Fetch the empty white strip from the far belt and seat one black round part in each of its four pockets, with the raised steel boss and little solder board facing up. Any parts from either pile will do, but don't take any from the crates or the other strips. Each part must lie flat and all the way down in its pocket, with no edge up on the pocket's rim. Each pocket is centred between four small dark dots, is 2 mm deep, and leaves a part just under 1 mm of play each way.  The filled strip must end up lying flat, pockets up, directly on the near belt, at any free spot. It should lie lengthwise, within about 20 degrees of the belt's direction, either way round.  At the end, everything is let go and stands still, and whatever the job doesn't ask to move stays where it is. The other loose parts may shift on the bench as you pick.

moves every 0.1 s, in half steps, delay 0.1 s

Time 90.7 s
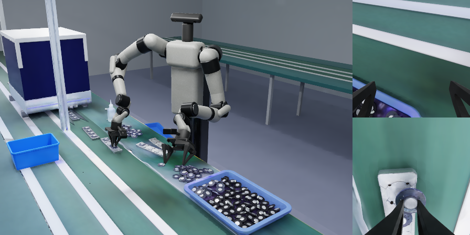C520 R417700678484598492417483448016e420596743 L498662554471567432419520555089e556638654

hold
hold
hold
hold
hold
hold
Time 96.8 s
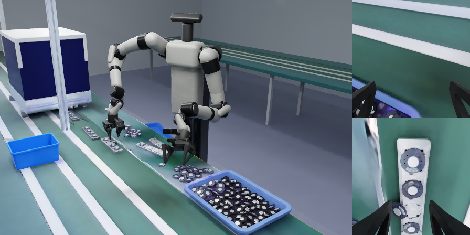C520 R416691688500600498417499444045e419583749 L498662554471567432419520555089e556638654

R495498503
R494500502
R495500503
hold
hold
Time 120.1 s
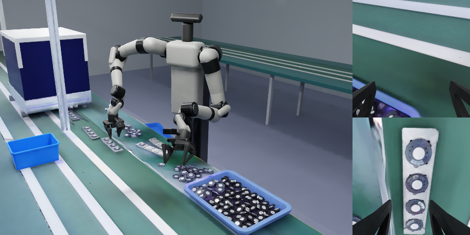C520 R417692690501600501416501445046e419586753 L498662554471567432419520555089e556638654

R491496487
R489496495
R489496498
R489496498
R489496498
R489498498
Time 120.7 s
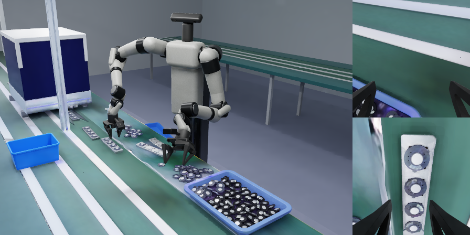C520 R416692689501600500417501445046e419587753 L498662554471567432419520555089e556638654

R494498499
hold
hold
hold
hold
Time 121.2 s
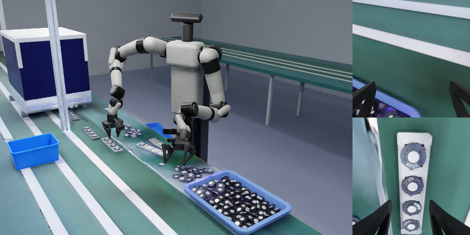C520 R415691689500600501416501445046e419587752 L498662554471567432419520555089e556638654

hold
hold
hold
hold
hold
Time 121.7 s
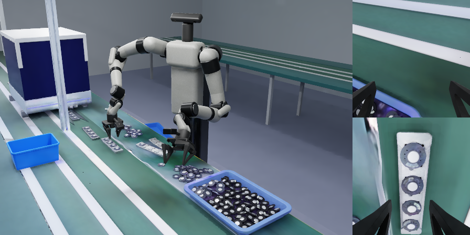C520 R415691689500600501416501445046e419587752 L498662554471567432419520555089e556638654

hold
hold
hold
hold
hold
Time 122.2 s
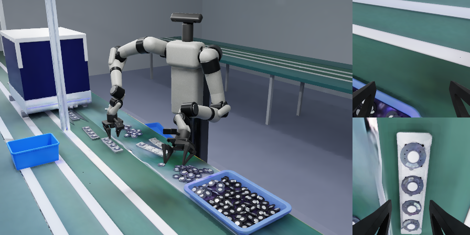C520 R415691689500600501416501445046e419587752 L498662554471567432419520555089e556638654

done
